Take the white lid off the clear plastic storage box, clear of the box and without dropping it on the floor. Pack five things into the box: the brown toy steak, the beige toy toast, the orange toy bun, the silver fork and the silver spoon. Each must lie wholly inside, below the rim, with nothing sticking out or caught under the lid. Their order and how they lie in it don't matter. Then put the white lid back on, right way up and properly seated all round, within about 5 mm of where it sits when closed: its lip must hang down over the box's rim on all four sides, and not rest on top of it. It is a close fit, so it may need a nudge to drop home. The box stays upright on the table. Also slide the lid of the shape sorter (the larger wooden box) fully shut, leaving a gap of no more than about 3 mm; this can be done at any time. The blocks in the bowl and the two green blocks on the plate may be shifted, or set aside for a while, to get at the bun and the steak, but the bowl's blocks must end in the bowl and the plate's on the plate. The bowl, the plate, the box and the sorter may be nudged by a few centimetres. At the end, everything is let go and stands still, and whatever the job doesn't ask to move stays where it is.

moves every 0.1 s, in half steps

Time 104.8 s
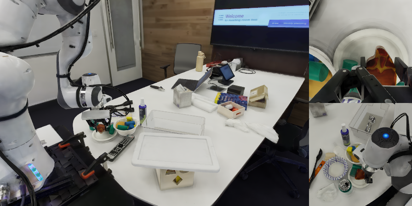C526 R421647452498600508401499486049e417482411

R502504504
R501502506
R501502506
R502500504
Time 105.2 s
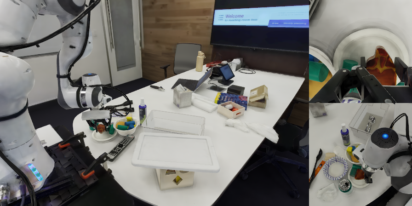C526 R421647452498600508401499486049e417482411

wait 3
R500474500500502500490
R500448500500506500490
R500402500500510500490
R501362494500514500490
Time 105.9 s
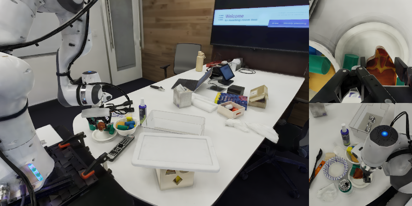C526 R420643455498600510401499488049e417478407

R522334486498516500490
R541322476498520500490
R540366468496516500490
R554404461496514500490
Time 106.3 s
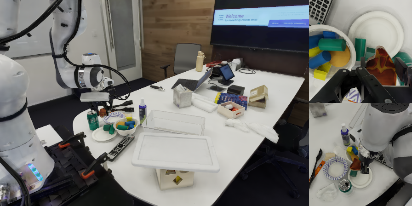C526 R425624457499599511400499497049e418465393

R564440462496510500490
R574458468496510502490
R559470474496506502490
R565478479496506502490
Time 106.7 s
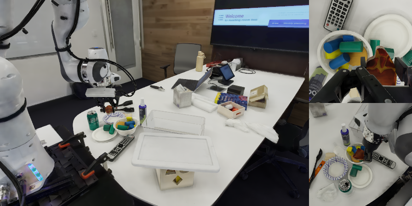C526 R435617454500599511400499504049e420461385

R570484485496506502490
R581488490496506502490
R565490491
R569494493498504502490
